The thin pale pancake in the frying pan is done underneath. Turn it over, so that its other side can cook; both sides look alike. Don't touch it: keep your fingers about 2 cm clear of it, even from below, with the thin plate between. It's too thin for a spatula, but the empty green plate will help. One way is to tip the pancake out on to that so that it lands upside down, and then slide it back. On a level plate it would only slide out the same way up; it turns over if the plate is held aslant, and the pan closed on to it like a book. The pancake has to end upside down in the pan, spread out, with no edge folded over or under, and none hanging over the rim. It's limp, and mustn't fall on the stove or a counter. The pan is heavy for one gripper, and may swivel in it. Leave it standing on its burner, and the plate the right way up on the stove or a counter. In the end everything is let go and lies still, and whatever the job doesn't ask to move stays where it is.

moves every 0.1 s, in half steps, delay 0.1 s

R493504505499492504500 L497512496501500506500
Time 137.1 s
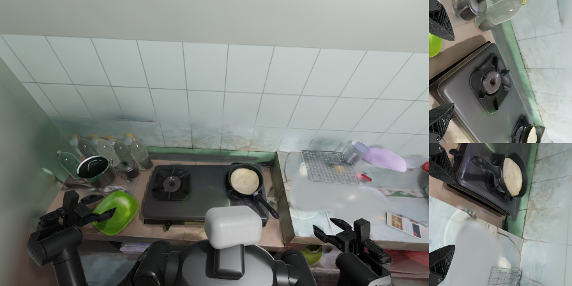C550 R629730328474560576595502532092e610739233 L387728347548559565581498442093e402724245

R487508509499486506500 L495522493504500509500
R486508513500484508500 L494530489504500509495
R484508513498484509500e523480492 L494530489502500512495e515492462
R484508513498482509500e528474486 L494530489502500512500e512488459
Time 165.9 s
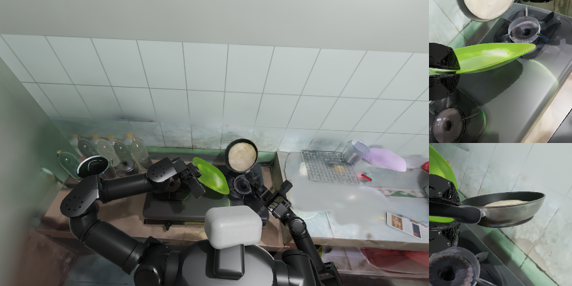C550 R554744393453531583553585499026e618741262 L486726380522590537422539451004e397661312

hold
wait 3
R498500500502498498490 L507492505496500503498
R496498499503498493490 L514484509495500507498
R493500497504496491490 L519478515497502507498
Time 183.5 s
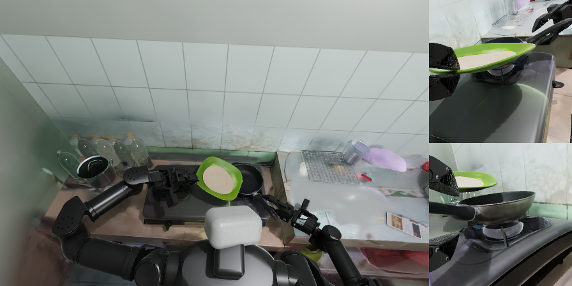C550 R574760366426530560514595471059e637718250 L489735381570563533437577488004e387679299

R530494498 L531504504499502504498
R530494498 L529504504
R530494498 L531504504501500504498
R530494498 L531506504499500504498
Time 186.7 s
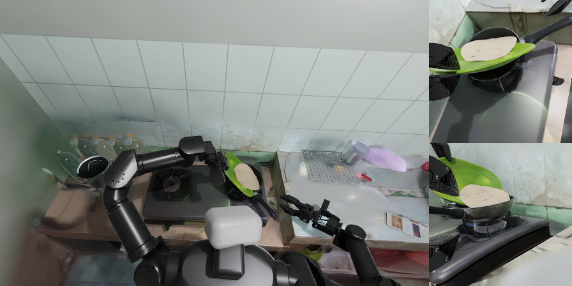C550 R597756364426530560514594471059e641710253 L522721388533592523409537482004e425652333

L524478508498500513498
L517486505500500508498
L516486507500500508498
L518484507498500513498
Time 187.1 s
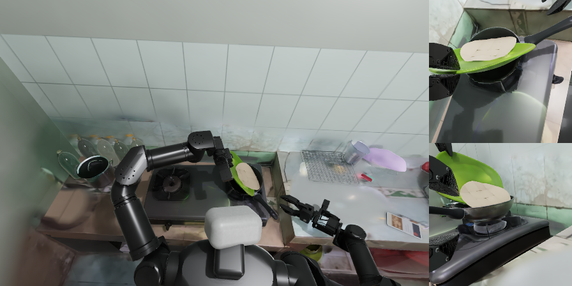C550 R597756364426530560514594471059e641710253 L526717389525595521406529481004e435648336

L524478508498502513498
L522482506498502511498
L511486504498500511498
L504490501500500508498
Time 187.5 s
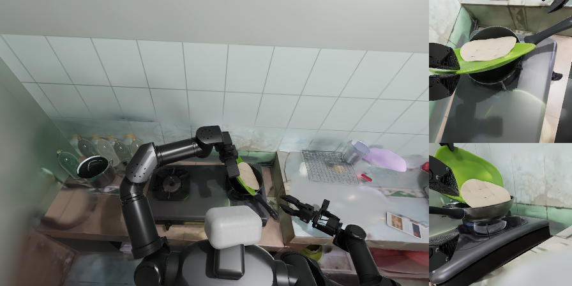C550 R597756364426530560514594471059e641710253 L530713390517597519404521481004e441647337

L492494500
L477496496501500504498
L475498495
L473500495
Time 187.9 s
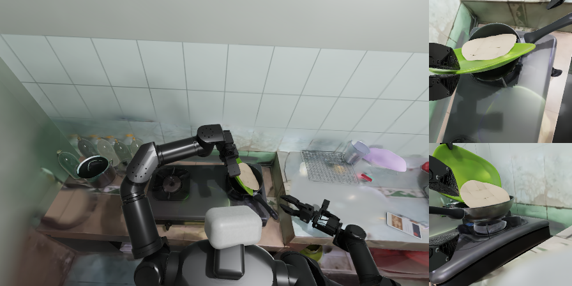C550 R597756364426530560514594471059e641710253 L527712390515597519404519481004e441646337

L468502494
L466502494
L471502496
L471500496
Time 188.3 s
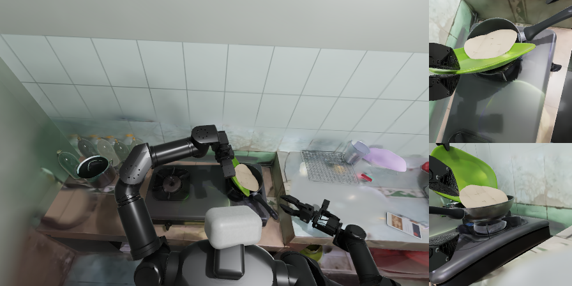C550 R597756364426530560514594471059e641710253 L522712388515597519404519481004e436646335

L468500494
L466500494
L468500494
L471498496
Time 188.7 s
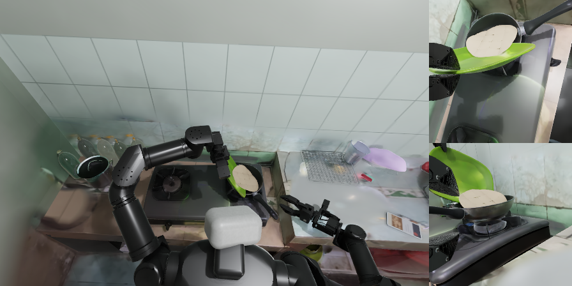C550 R597756364426530560514594471059e641710253 L517712387515597519404519481004e432646333

L471494496
L468494494
L471494496500500500498
L471494496
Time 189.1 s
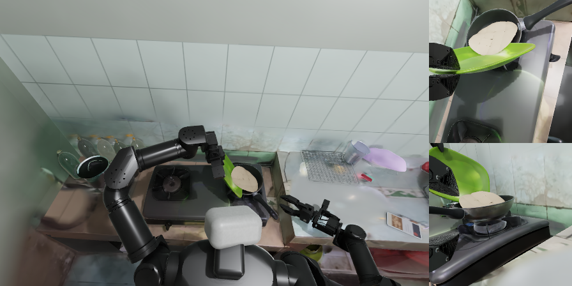C550 R597756364426530560514594471059e641710253 L512710386516597519404519481004e427646331

L471492496
L470492494500498500498
L470494494
L470494494500500498498
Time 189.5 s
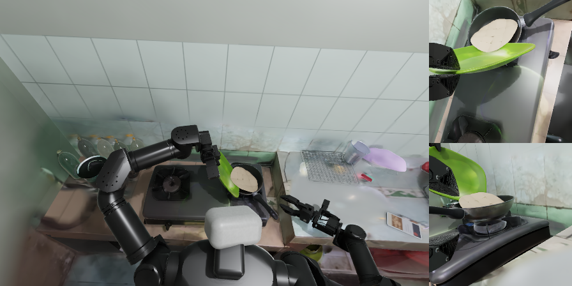C550 R597756364426530560514594471059e641710253 L506708385516597519404520481004e422646328

L470494494
L469494496502500500498
L468494494502500500498
L470494494
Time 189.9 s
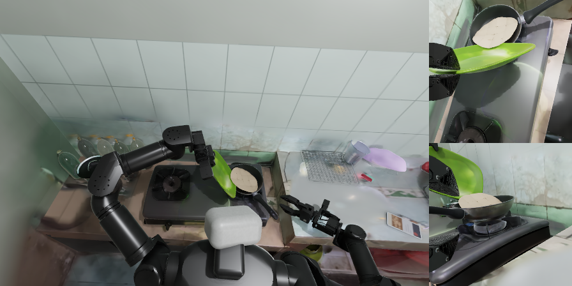C550 R597756364426530560514594471059e641710253 L501707383518596520404522482004e417647326

L470494494500498498498
L470494494502498498498
L468496494502500498498
L468496494
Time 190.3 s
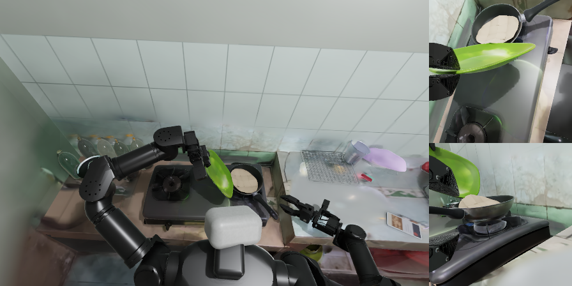C550 R597755364426530560514594471059e641710253 L495705382520596520405524482004e411649322

L466496494500500498498
L473496495
L473500495502498498498
L475502495501500496498
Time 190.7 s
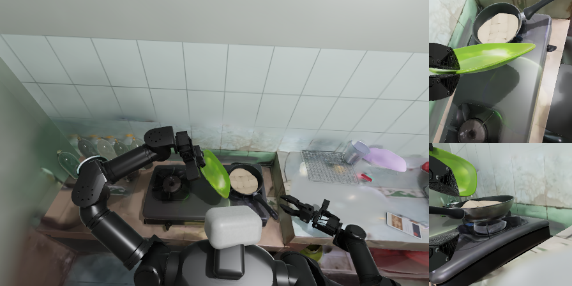C550 R597756364426530560514594471059e641710253 L491704381522595521405526482004e407651319

L475502495
L475500497501498496498
L477502496
L479502496
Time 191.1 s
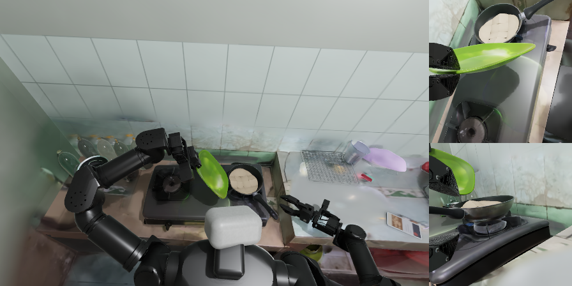C550 R597755364426530560514594471059e641710253 L486703380525594521406529482004e403654316

L483502495500500498498
L483502497
L483502497502500498498
L485502497
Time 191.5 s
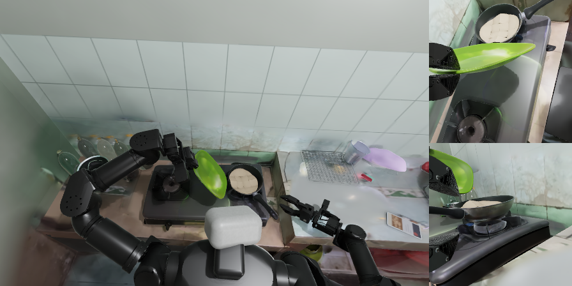C550 R597755364426530560514594471059e641710253 L483703379527594522407531482004e400656314

L491502498
L492502500
L489504498500500500498
L487504498
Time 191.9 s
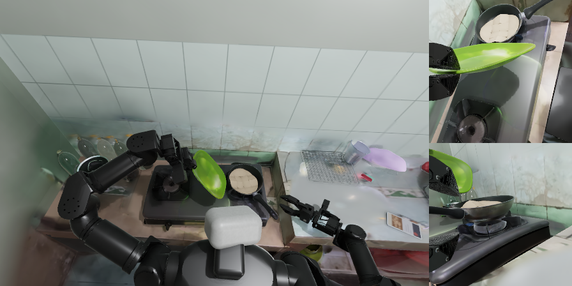C550 R597755364426530560514594471059e641710253 L482703378528593522407532482004e399657312

L489502498
L492502500500500500498
L492504500
L492504500500500498498
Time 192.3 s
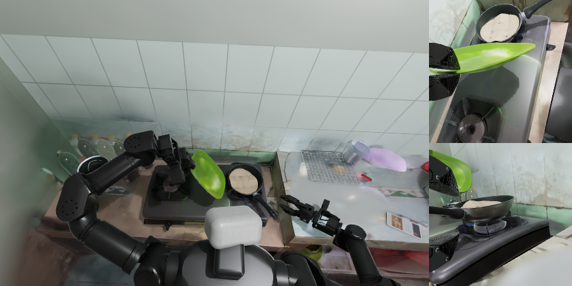C550 R597755364426530560514594471059e641710253 L480703378529593522407533482004e398658311

L492504500
L492504500
L492504500
L492504500
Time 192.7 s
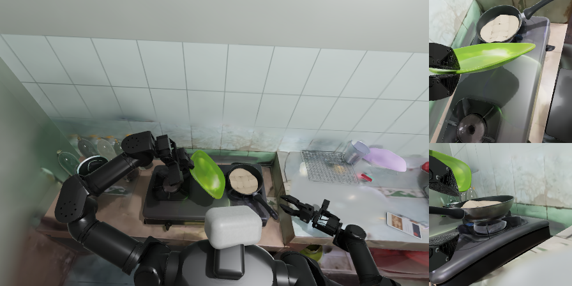C550 R597755364426530560514594471059e641710253 L479703378530593522408534482004e397659310

L492504500500498500498
L492504500
L492504500
L492502500
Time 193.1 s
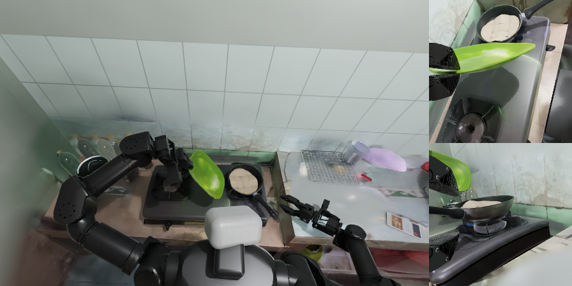C550 R597755364426530560514594471059e641710253 L478703378530593523408535482004e396659309

L492502500500500500498
L494502499
L496504501
L498504500
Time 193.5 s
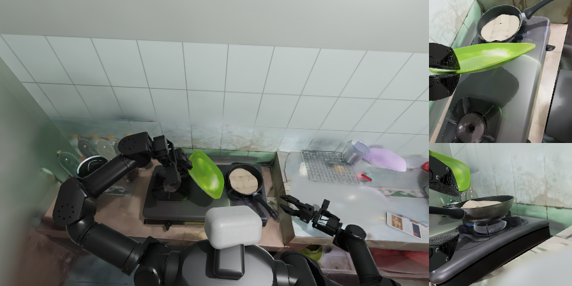C550 R597755364426530560514594471059e641710253 L477703377531592523408535482004e395660308

hold
L498504500
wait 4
L495502505502498498498e495504497
L485510517505494493498e488516488
L469520530507488484498e477530476
L453532542508484478498e468544463
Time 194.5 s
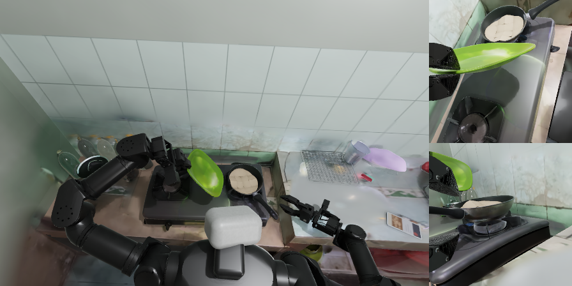C550 R597755364426530560514594471059e641710253 L475704380533591526410539480004e394663306

L434544549512478475498e464558450
L419554552513474471498e463568438
L407566547514472469498e465578425
L395580537514470469498e471584414
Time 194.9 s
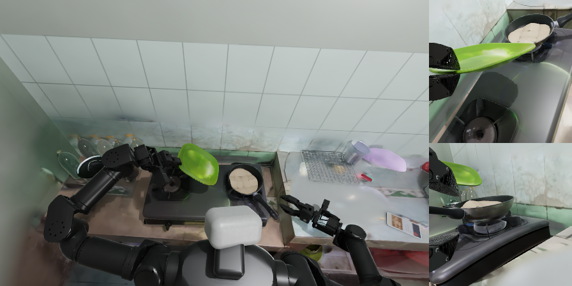C550 R597755364426530560514594471059e641710253 L459715392546578543425560472004e387676293

L390588521516470468498e479586404
L391596503517472470498e490588398
L403602484515474471498e502590396
L414604468515476473498e514584395
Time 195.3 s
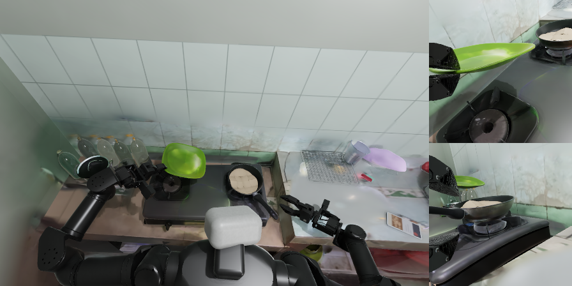C550 R597755364426530560514594471059e641710253 L441731395550563560443576468004e384691277

L428600455513478475498e525576397
L444598442510480478498e532568402
L460586439510482480498e536558412
L474574442509486482498e538546423
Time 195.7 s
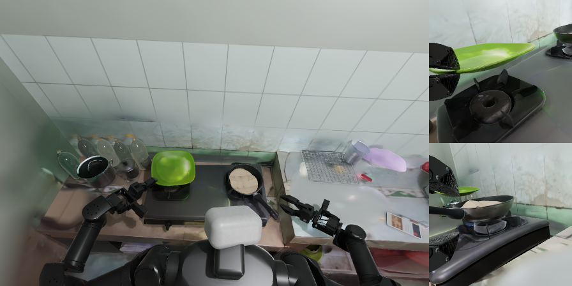C550 R597755364426530560514594471059e641710253 L426752385548546575462588470004e389707256

L490560447508490486498e535536440
L494542460506492489498e528526456
L499524474503496493498e517514474
L500508490e506506491
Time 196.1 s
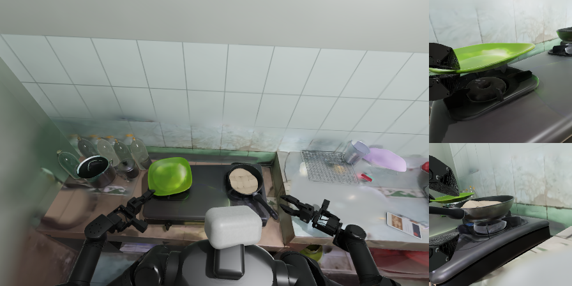C550 R597755364426530560514594471059e641710253 L424761376547539579470591472004e394713246

hold
hold
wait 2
L500510502
L500524500
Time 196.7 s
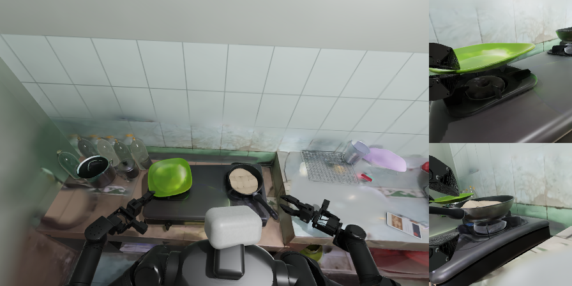C550 R597755364426530560514594471059e641710253 L424762376547539579471592473004e395713245

L500524500
L500522502
L500524502
L500522500
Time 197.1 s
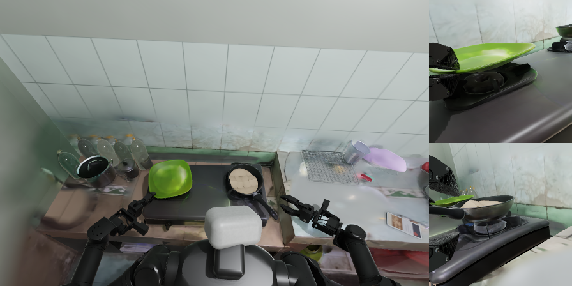C550 R597755364426530560514594471059e641710253 L424767376548539579471592473004e395715246

L500514502
L499508504
L498506502500500500530
L500502502500500500530
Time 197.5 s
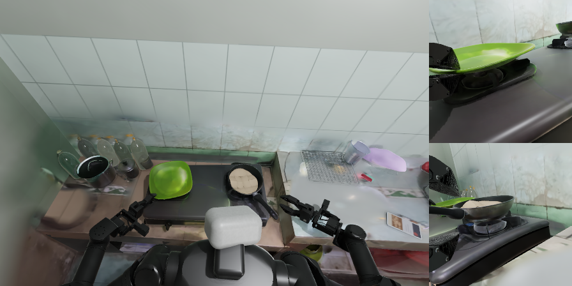C550 R597755364426530560514594471059e641710253 L424769376548539579471592473006e395715247

L500500502500500500524
L500500500500500500509
hold
hold
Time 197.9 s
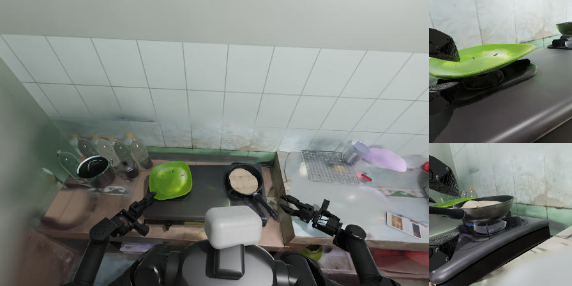C550 R597755364426530560514594471059e641710253 L424769376548538579471592473032e395715247

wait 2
L495498493
L491494485
L488488480
L488486478
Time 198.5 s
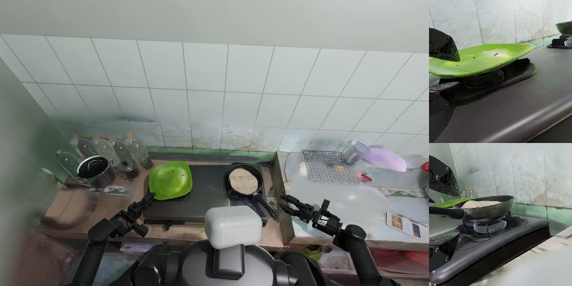C550 R597755364426530560514594471059e641710253 L423768374548539579471592472032e396714245

L486486478
L491490483
L491486485500500500507
L493480483500500500507
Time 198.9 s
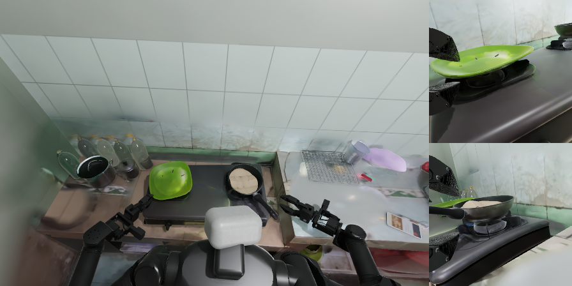C550 R597755364426530560514594471059e641710253 L421766370548539579471592473034e396713242

L489476484500500500505
L488478482
L488478482
L493486487
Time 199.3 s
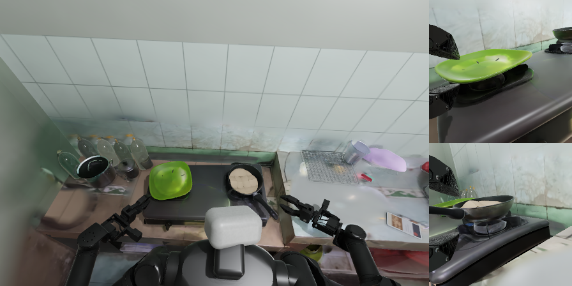C550 R597755364426530560514594471059e641710253 L419761367548539579471592473038e397711240

L494484489
L491480487
L489476484
L494486489
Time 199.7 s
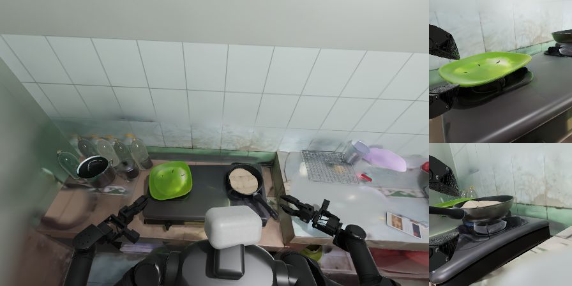C550 R597755364426530560514594471059e641710253 L418758365548539579471592473038e397709238

L497496494
hold
hold
hold
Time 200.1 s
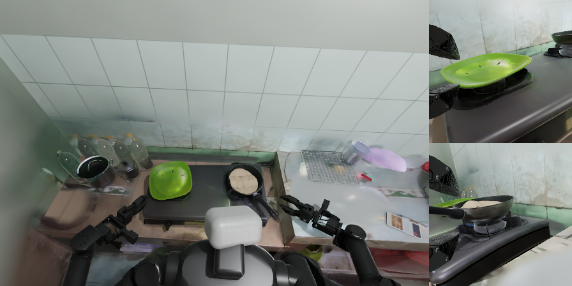C550 R597755364426530560514594471059e641710253 L417757364548539579471592473038e397709237

hold
hold
hold
hold
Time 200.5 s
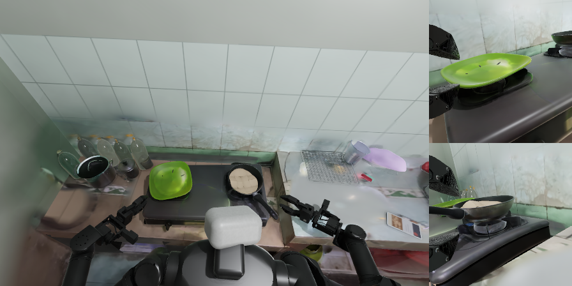C550 R597755364426530560514594471059e641710253 L417757364548539579471592473038e397709237

hold
hold
hold
hold
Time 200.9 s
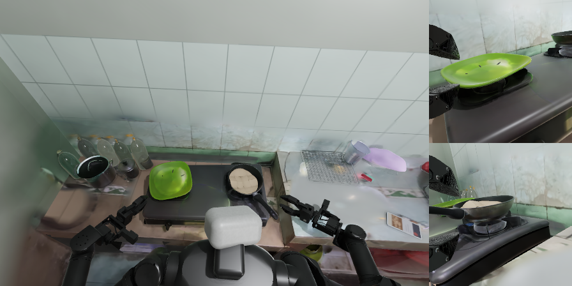C550 R597755364426530560514594471059e641710253 L417757364548539579471592473038e397709237

hold
hold
hold
hold
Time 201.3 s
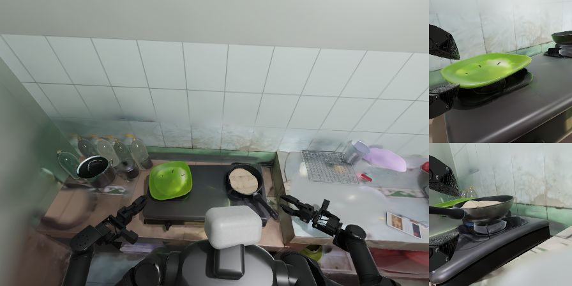C550 R597755364426530560514594471059e641710253 L417757364548539579471592473038e397709237

done
